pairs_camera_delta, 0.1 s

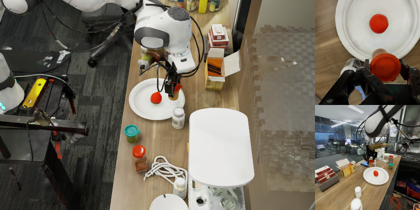R 62 -57 1400, -1 64 77, 42 -69 59, 52. Camera 1147, 0 -63 -77

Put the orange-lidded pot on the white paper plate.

position x=-31 y=+25 z=-6 rotation rx=+0.5 ry=-0.7 rz=-1.8 grip=-40
